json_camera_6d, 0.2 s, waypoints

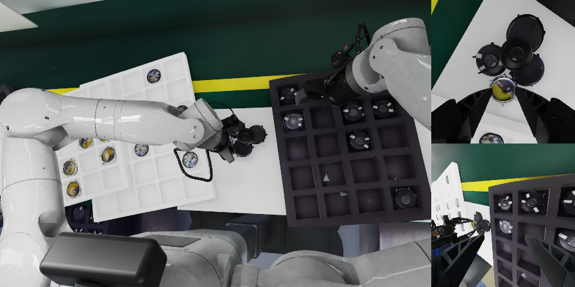R 239 -93 740, -30 19 93, 95 1 30, 75. L 25 3 883, 27 16 95, 55 78 -29, 53. Camera 865, -27 -16 -95
{"right": {"position": [0.239, -0.093, 0.740], "rotation": [-0.050, -0.981, 0.187, 0.953, 0.009, 0.304], "gripper": 0.075}, "left": {"position": [0.025, 0.003, 0.883], "rotation": [0.787, -0.604, -0.124, 0.554, 0.782, -0.286], "gripper": 0.053}}

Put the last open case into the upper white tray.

{"right": {"position": [0.239, -0.093, 0.740], "rotation": [-0.049, -0.981, 0.187, 0.953, 0.010, 0.303], "gripper": 0.076}, "left": {"position": [0.017, -0.001, 0.863], "rotation": [0.785, -0.607, -0.122, 0.558, 0.779, -0.286], "gripper": 0.036}}
